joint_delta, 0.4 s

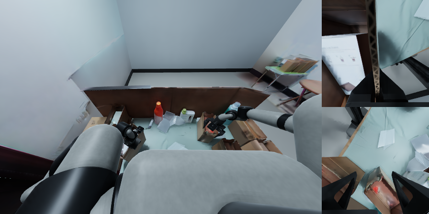R joints -34 62 -54 -80 -17 -36 -61, 386 -295 271, -23 29 -93, 81 59 -1, 89. L joints 20 54 -9 -134 38 83 6, 304 240 216, 4 -2 -100, -47 -88 0, 3. Torso joints 680. Base. Camera 64 59 863, 69 0 -72, 1 -100 1

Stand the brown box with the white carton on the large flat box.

R500500500500500500500501 L532510593525533493480497 B500500500
